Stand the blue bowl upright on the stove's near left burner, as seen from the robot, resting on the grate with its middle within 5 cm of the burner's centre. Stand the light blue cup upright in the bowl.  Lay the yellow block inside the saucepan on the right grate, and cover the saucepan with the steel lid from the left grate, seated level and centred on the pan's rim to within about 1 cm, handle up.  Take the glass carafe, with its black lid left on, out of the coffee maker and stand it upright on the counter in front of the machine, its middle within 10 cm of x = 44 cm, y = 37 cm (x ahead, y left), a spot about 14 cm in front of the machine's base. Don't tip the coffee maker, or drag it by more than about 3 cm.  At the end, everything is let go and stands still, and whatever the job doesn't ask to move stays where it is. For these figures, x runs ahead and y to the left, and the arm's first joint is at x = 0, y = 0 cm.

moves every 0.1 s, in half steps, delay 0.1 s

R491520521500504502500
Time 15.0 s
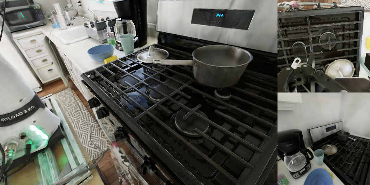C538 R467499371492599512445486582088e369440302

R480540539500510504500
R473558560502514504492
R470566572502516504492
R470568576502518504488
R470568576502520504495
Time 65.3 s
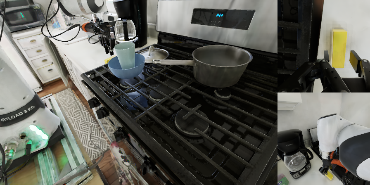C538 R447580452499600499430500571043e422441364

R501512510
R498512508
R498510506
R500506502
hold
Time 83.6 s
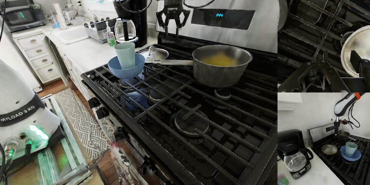C538 R531553415498600498410499544044e440444352

R434522568
R434524568
R436530566
R441530561
R457526547
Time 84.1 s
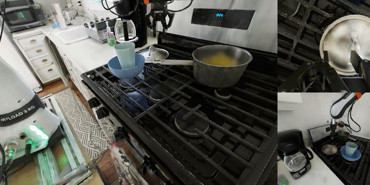C538 R518556428499600498410500544044e437443355

R468530538
R476532531
R480536529
R482536529
R484534529
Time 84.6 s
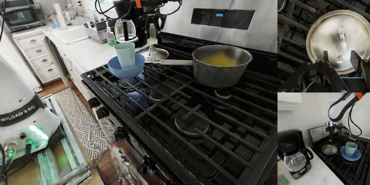C538 R512559434499600498410500544044e435443358

R489528523
R493528518
R497528516
R497530516
R495534516
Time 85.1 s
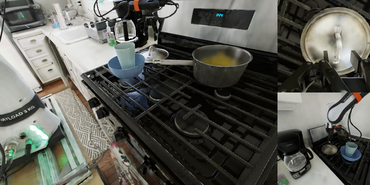C538 R510562436499600498410500544044e436444359

R495532516
R497526514
R499520512
R499516512
R501514510
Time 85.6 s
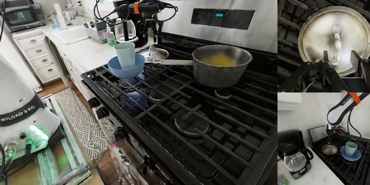C538 R509564437499600498410500544044e437445360

R501514510
R498514508
R498512504
R500506502
hold
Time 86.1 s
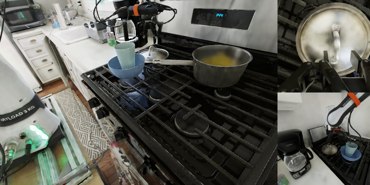C538 R509566438500600499410501544044e437446360

R502498498
R502496498
hold
hold
hold
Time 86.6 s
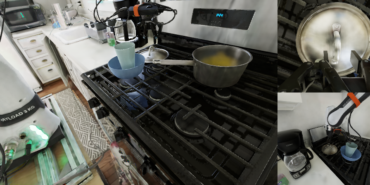C538 R509567438500600500410500544044e437446360

hold
R500526504
R500556508
R500556508
R498558508
R500552508
R500534506
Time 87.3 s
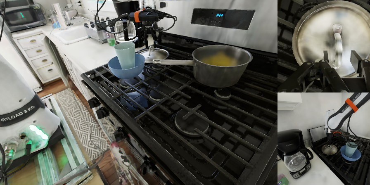C538 R509573439500600500410500544044e440448362

R500520506
R500510504
R502504504
R502504504500500500460
R502504504500500500460
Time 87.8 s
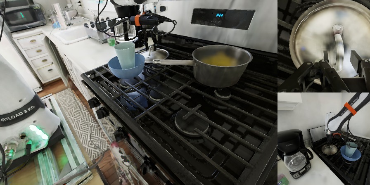C538 R509576439500600500410500544043e441449363

R500504504500500500460
R502504504500500500469
R502502502500500500479
R502502502500500500488
R502502502500500500488
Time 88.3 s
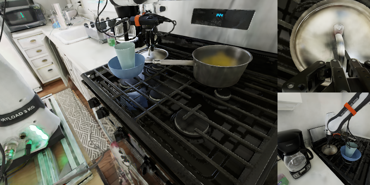C538 R509577439500600500410500544013e441449363

R502502502500500500488
hold
hold
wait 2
R518460493
R535418486
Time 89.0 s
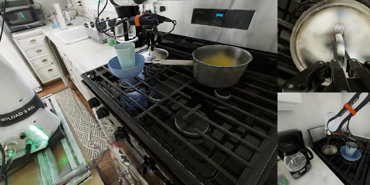C538 R509576439501600500410501544013e441449363

R531418486
R517430487
R497450486
R485466487498496506490
R483472485498496506490
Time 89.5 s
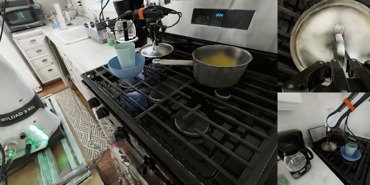C538 R515570440503600501411502546013e440449362

R483472487498496506490
R487472489
R491478490
R494486494
R496496496
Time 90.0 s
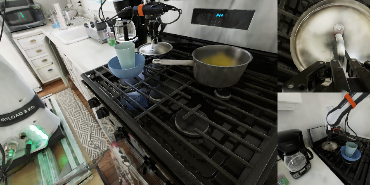C538 R514566438500600500410500544013e439447361

R496506496
R496508496
R498508498
R500504500
hold
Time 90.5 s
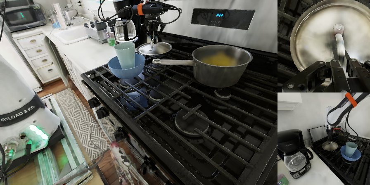C538 R513566437499600499410500544013e439447360

R502500504
R502500504
R502500504
R504500504
R504500502
R504500502
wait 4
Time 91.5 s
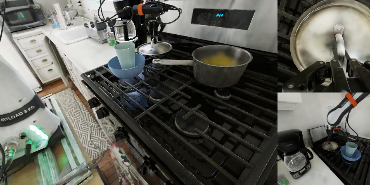C538 R513566438500600500410500544013e439447360

hold
R513480485
R526458468
R539442452
R545430439
R546430431
R544432429
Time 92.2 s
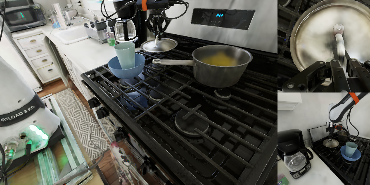C538 R520560432502600502411501545013e438445357

R544440431496498504490
R546444433496498504490
R550450433496498504490
R552454433496498506490
R554458431496498506490
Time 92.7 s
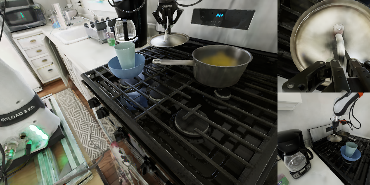C538 R530550418502600501411502545013e437442351

R556462431496498506490
R556466431496498504490
R556470431496496504490
R558474431498496506490
R558478431498498506490
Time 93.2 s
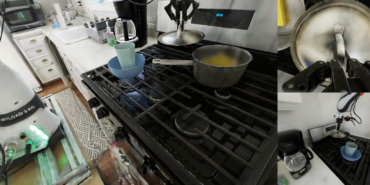C538 R541544404503600501411502545013e439442348

R562484432498498506490
R566490432498498506490
R568500434498498506490
R570506436498498506490
R570512436496498506490
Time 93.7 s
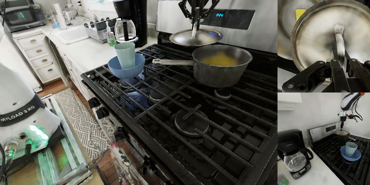C538 R551541389503600501411502545013e442443345

R569516438496498506490
R552514459498496506490
R548516465498496506490
R542518472498498506490
R540518472498498506490
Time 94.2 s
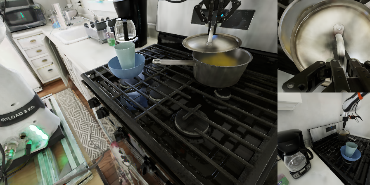C538 R561544378503600501411502545013e448446343

R533516478498498506490
R529518482498498506490
R523520487498498506490
R522520491498498506490
R520518493498498506490
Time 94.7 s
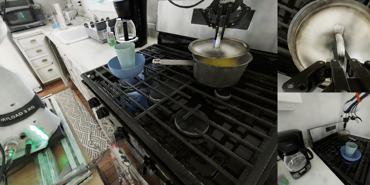C538 R565547373502600501411502545013e451449342

R520518493
R520516493
R520516493
R520514495
R518510497
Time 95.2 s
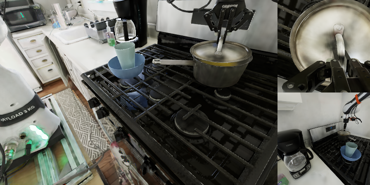C538 R566550371501600500411501545013e453451342

R516508501
R514504503
R512504503
R512504503
R512504503
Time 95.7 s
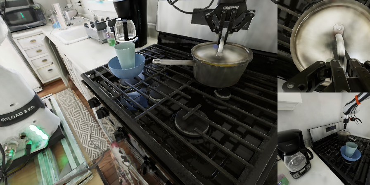C538 R567550371501600500411501545013e454451342

R510502503
R508502502
R504500502
hold
hold
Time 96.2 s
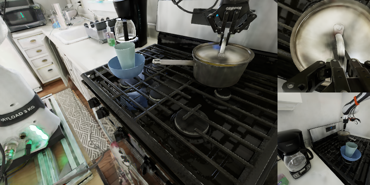C538 R569551371500600500410500544013e456453343

R496498502
R496498500
R496498498
R496498498
R496498498
R496498498
R496498498
R496504498
R496510498
R494516498
R494518498
R496516498
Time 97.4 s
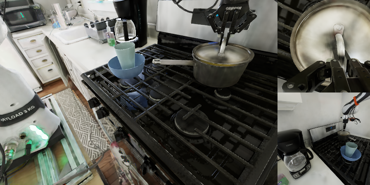C538 R568551371499600500410500544013e456454343

R498514500
R500510500500500498533
R502510500500500498533
R502510500500500498532
R502510500500500498523
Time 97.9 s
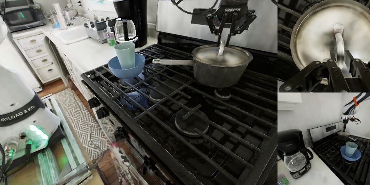C538 R568552371499600500410499544028e456454343

R502510500500500498513
R502508500
R502506500
R500504500
hold
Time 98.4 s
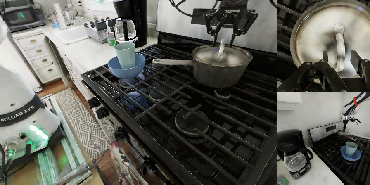C538 R568553371499600500410500544045e456454343

hold
hold
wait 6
R494462504502502498500
R486426509502504496500
R463416522504508492500
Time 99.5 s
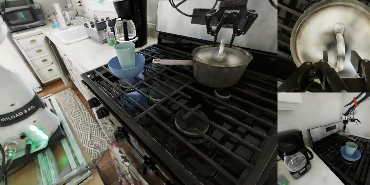C538 R568552371500600500410500544045e455453343

R438422534505512490500
R412448543505516490500
R401472550507516490500
R395488550507518488500
R395496548507518488500
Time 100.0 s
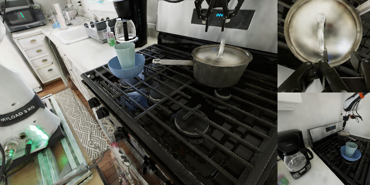C538 R560541379508600503413506550045e444444343

R395498548507518488500
R396498546507516488500
R398498546507516486500
R400498546505516486500
R403500548505516486500
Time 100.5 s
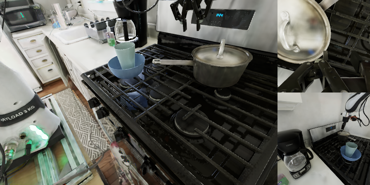C538 R544542390517598507419510558045e431437342

R407500549505516486500
R409500549507516486500
R413500549507518486500
R415500549507518486500
R415500549505518486500
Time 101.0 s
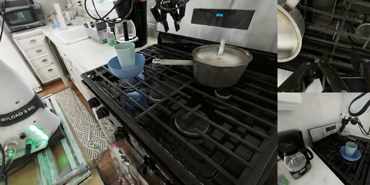C538 R529543402526596509426514565045e420433340

R417500551505516486500
R419500553507516486500
R421502555507516486500
R425502554507518486500
R427502554507518486500
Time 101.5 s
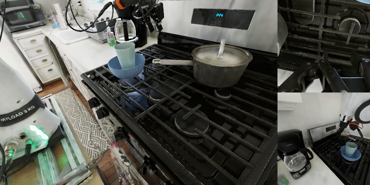C538 R514545414535593510433518572045e413431340

R429500556507518486500
R431500558507518486500
R433500560507518486500
R435500560507516486500
R439500560507518486500
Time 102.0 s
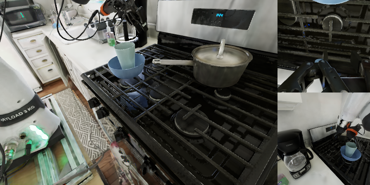C538 R499547426544589511441520579045e409431341

R441500559505518486500
R445502559503520486500
R450502563503520484500
R454502571503520484500
R460502578503520484500
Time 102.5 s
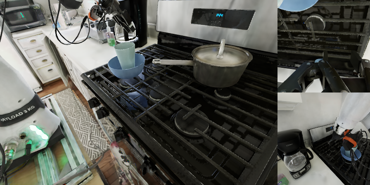C538 R485548438552585511449520584045e408431343

R463502584505522484500
R467504588505522484500
R467506590505520484500
R469506594505520484500
R469506596505520484500
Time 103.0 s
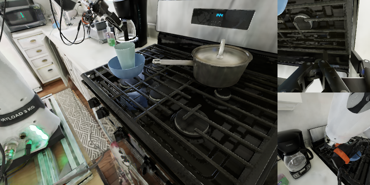C538 R473549451561579509459521589045e410433350

R472506600507520484500
R474508602507520484500
R478510601507520486500
R484512597505520488500
R495510580503516490500
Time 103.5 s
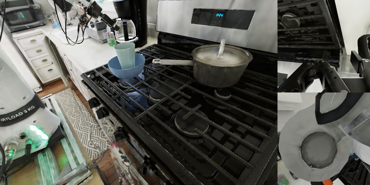C538 R464550466568573507469520593045e415438361

R504512572502514492500
R514512563502510494500
R517510555502510496500
R517508549502508496500
R516506541500508496500
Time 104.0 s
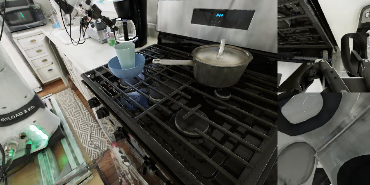C538 R462554476570572506472519594045e419444371

R516502533500508494500
R520502527500508494500
R521502525500508494500
R525504523500508496500
R525506523500508496500
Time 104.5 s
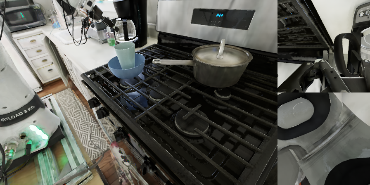C538 R462555480570572505473520594045e421447374

R523502519500506496500
R521500517500506494500
R519496513500506494500
R517494511500506494500
R517492509500506496500
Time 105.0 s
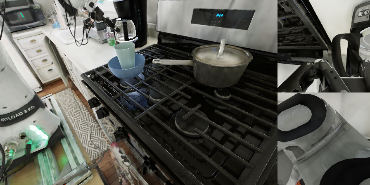C538 R463557482570572505473520594045e422448376

R517492509500506496500
R515494509500506496500
R508498506
R504500504
hold
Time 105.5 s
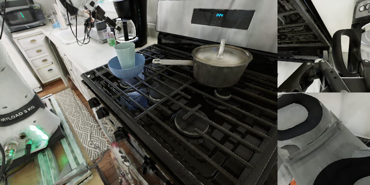C538 R465556483571570503476520595045e422449377

hold
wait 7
R506510504
R515520511500502500500
R527534512
R535544512
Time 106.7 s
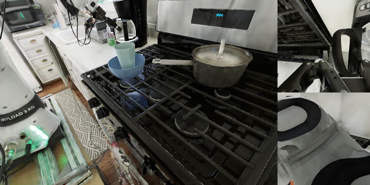C538 R467557483572570503477520595045e423450378

R535546512
R529544512
R517532515
R511526515504498504500
R509524516504498506500
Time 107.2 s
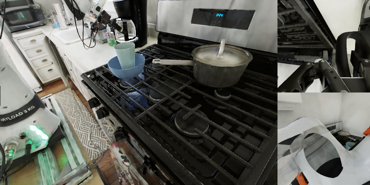C538 R473562483573569500479522595045e425453381

R511524513504498506500
R513524513504496506500
R511524513504496506500
R507520512504496506500
R503518512504498506500
